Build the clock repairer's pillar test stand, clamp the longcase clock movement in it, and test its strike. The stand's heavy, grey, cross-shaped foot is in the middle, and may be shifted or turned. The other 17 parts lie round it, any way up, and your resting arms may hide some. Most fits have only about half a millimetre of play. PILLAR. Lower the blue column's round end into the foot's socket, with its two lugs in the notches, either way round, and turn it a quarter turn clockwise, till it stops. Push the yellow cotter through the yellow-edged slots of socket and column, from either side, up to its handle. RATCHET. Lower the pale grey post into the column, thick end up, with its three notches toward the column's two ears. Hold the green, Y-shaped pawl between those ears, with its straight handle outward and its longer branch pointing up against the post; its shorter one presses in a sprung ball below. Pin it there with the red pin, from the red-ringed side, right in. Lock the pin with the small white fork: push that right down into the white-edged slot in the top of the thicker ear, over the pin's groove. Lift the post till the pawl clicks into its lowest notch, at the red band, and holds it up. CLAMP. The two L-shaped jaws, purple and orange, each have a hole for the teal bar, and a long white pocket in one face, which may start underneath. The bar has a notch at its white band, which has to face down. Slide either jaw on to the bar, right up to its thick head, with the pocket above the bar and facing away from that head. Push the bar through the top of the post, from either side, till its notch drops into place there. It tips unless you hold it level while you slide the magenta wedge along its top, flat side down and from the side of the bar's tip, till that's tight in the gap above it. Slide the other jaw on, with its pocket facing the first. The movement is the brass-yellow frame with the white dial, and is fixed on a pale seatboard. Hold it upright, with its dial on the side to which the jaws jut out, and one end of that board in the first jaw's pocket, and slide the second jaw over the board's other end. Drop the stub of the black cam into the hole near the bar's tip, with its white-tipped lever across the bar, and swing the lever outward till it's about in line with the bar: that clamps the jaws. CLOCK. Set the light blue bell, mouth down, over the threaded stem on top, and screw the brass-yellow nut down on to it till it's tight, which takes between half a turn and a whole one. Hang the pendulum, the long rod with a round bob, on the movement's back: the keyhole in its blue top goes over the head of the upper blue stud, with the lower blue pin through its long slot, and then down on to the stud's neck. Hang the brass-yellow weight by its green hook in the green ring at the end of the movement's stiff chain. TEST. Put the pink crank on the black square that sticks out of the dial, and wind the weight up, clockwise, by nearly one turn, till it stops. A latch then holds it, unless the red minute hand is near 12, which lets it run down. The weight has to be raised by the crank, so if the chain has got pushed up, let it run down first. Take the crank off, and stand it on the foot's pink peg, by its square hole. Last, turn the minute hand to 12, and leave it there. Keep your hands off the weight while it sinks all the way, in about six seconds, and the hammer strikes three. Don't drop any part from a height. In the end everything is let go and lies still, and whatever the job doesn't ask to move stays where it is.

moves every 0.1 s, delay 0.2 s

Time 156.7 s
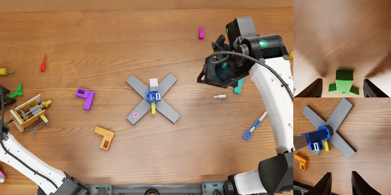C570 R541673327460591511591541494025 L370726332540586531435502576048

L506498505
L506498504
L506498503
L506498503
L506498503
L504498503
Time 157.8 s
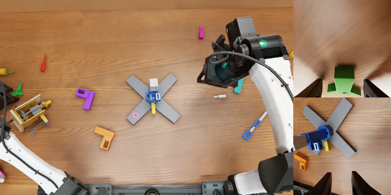C570 R541673327460591511591541494025 L372727334539587531436501577048

L499498500
hold
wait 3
L499499500501500500460
L499499500501500500460
L500499500501500500475
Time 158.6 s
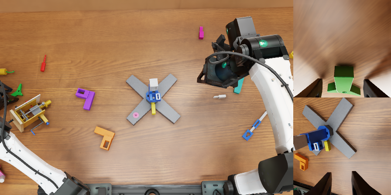C570 R541673327460591511591541494025 L372726334539587530436501577037

L500500500500500500486
L500500500500500500486
L500501500500500500486
L501494500
L502488500
L501482500
L501479501
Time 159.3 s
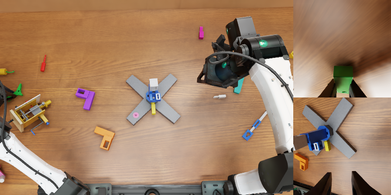C570 R541673327460591511591541494025 L372726334538587531436501577015

L499484502
L497489504
L497493504
L498494504
L498495504
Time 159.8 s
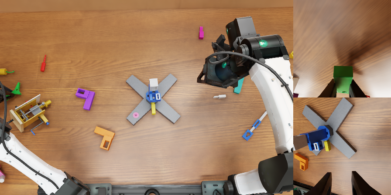C570 R541673327460591511591541494025 L373722333539587530436501577015

L498495503
L499496503
L500498502
hold
hold
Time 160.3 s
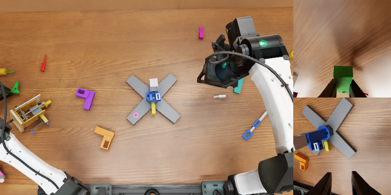C570 R541673327460591511591541494025 L372720334538587531436500577015

hold
R502499506501501500500 L506487500501503502490
R505498511502501499500 L512473500503505504490
R506496516503502499500 L516461500504506506490
R506496516503502499500 L513470498503505505490
R508496517504502498500 L516476496503507506490
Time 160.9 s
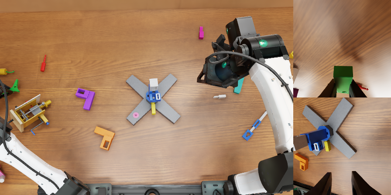C570 R541673328460591511591541494025 L373715335536587532437497578015

R509496519504502498500 L521482493502508506490
R511496522505503498500 L525477494502509507490
R509497518504502498500 L516482497503508507490
R507498513503501498500 L517482497503508508490
R505498510503501499500 L521484494502508508490
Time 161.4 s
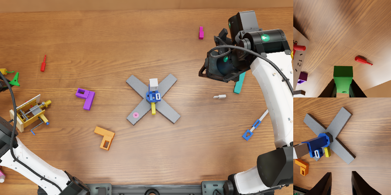C570 R543672332461591514591540493025 L381700335532588535444488582015

R505498508 L527480494503509509490
R505499508 L519485496503508507490
R505499507 L520486496503508507490
R504499506 L524490494502508508490
R502499505 L531486495502509509490
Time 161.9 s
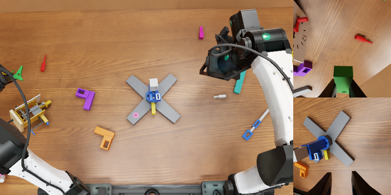C570 R543672334462591516591540493025 L390688335525588539452476585015

R501499503 L522488496502507507490
L521489496502507508490
L524494495501507508490
L532491495501509509490
L523494496501506507490
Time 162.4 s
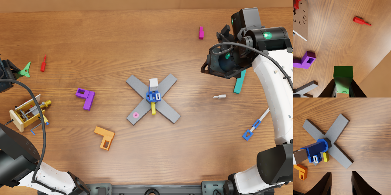C570 R544671335462591517592539493025 L401679335521588542463467587015

L521495496502505508490
L525497496501505508490
L533495495501506509490
L522497497501504507490
L521499496501503507490
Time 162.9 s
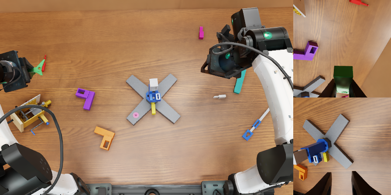C570 R544671335462591517592539493025 L414671334516588546477458588015

L525502497500504507490
L534500496501505508490
L522501498501503507490
L520503497500502508490
L524506498500503509490
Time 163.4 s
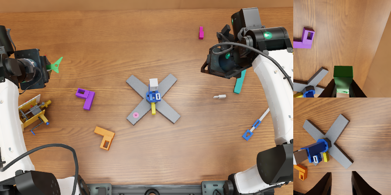C570 R544671335462591517592539493025 L428665334514585550489451586015

L533504498501504510490
L520505498500502508490
L518506498501501508490
L523509500501501509490
L533508499502503510490
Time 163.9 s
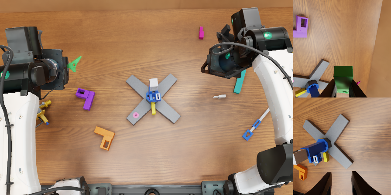C570 R544671335462591517592539493025 L442661333510583554501445584015

L519508500501501509490
L517509500501500509490
L522511501501501511490
L532511500502503511490
L519511501501500509490
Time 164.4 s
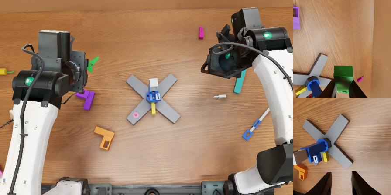C570 R544671335462591517592539493025 L456659332508581558513441580015

L517512502502499510490
L522513502503500511490
L532515502504503513490
L518516503502500511490
L518520505502500512490
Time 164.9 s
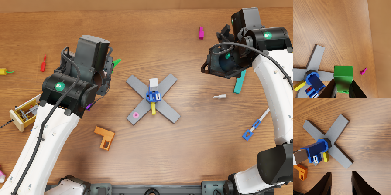C570 R544671335462591517592539493025 L471658331507578563526438574015

L523524506502500513490
L533527505502503514490
L519525505500500512490
L518525505501500513490
L523526505503501513490
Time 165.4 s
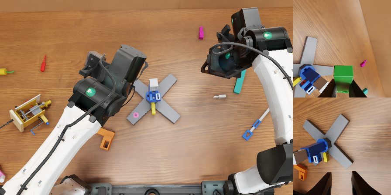C570 R544671335462591517592539493025 L486659331505574567537436567015

L533528505504503514490
L520527505502501513490
L519528505503501514490
L523528506505502514490
L531533504505504516490
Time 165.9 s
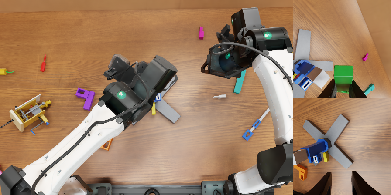C570 R544671335462591517592539493025 L498663331504570571547436561015

L519532503502502515490
L517532504503503516490
L521531505505504516490
L529536503506506518490
L518534503504504516490
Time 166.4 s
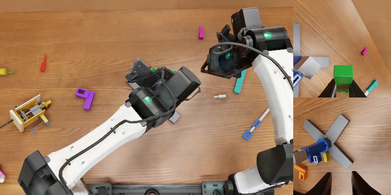C570 R544671335462591517592539493025 L511669331503566575555436553015

L516534503504503516490
L518536504505504517490
L526543502506506519490
L516537502504504517490
L513537502504504517490
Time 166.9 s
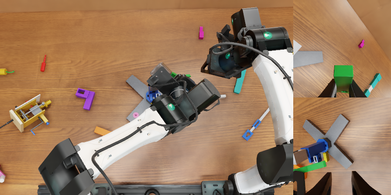C570 R544671335462591517592539493025 L524676331503560580565438544015

L515538504506505517490
L521546503507506519490
L511543500504505518490
L508545500504504519490
L509545502505505518490
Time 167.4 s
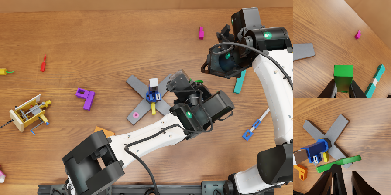C570 R544671335462591517592539493025 L536686331505555583574442534015

L513554501506506520490
L505548499504504519490
L500549498503504519490
L499546500504503517490
L499549499503503517490
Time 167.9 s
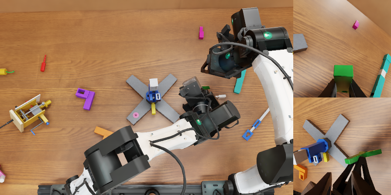C570 R544671335462591517592539493025 L544696331507551586581447525015

L496550497502503518490
L495544498502502516490
L492536499502501514490
L490534499501500513490
L489532498501499512490
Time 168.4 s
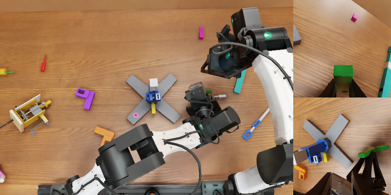C570 R544671335462591517592539493025 L548706331508547588586452518015

L488533498501499511490
L489533498501499510490
L488533498500499510490
L487535498500499511490
L487533498500499510490
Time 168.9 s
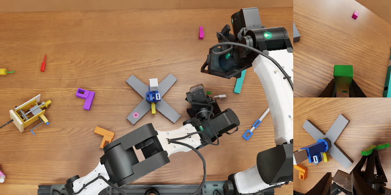C570 R544671335462591517592539493025 L549709332507546588587453517015

L487529498500499510490
L486527497500499510490
L487525498500499510490
L487525498500499510490
L487525498500499510490
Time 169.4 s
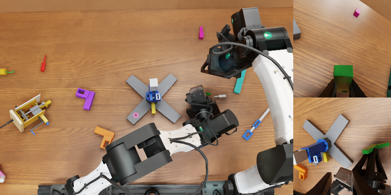C570 R544671335462591517592539493025 L549712332507546588587454517015

L488521498500499508490
L493511499501499505490
L497502500
hold
hold
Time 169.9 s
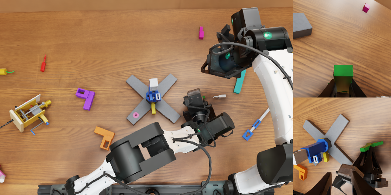C570 R544671335462591517592539493025 L546718331503547588590461518015

hold
hold
L501504499
L501507499499501500490
L501507499
L500507499
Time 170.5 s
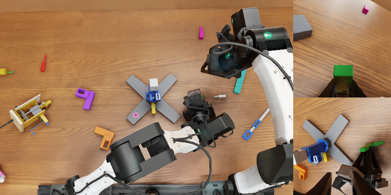C570 R544671335462591517592539493025 L546718331502546589591461517015

L501507499
L501506499
L501504499
L501502499
L501502499
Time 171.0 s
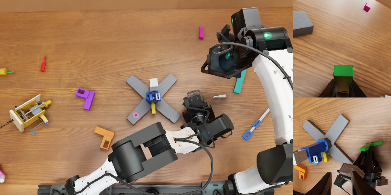C570 R544671335462591517592539493025 L546720331502546589591462517015

L501502499
L501502499
L501502499
L501502500
L501502500
L501502499
L501502499
L501502499
L501502500
R501506500496505502518 L501501500499500500522
R502512501491510504518 L500500500499500500522
R503519501487515506508 L500500500500500500516
R503523500484518507500 L500496501
R502524498483520507500 L499496502
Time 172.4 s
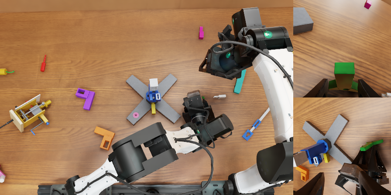C570 R545673336462591516591540487042 L546721330503547588591462517036

R502526496481520507500 L499495502
R502528494480521507500 L499496501
R502528493480521508500 L499495501
R502527492480521508500 L498490490
R501526492480521507500 L497485480
